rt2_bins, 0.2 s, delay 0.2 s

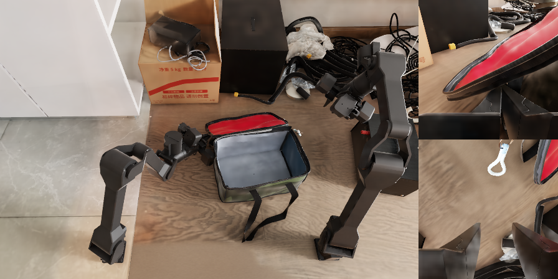R 414 -375 210, 22 18 -96, 56 78 28, 30. L 400 30 57, 62 -75 -20, -77 -64 0, 0. Camera -127 41 881, 53 -1 -85, -1 -100 0

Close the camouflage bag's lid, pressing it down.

0 128 128 128 128 128 128 165 142 131 142 128 128 133 255
